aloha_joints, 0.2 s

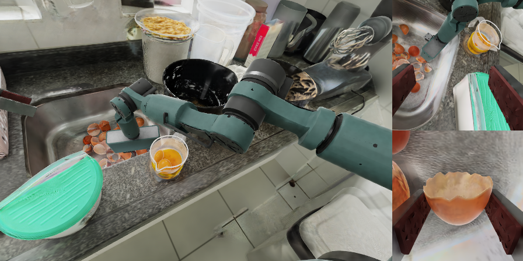R joints 14 122 59 21 16 62 40, 671 -88 -117, 11 -16 -98, -22 -97 13, 42. L joints -73 127 -64 93 88 -94 -87, 629 114 213, -4 -76 -65, -86 -30 40, 56. Base. Head -26 54. Camera 301 -23 493, 51 -38 -77, -41 -90 18
[-1.282, 2.223, -1.117, 1.623, 1.538, -1.632, -1.516, 0.65, 0.248, 2.127, 1.038, 0.366, 0.285, 1.080, 0.704, 0.49, 0.000, 0.000, 0.000, -0.451, 0.951]

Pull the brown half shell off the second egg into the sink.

[-1.282, 2.223, -1.117, 1.623, 1.538, -1.632, -1.516, 0.66, 0.248, 2.127, 1.038, 0.371, 0.285, 1.079, 0.704, 0.48, 0.000, 0.000, 0.000, -0.451, 0.952]
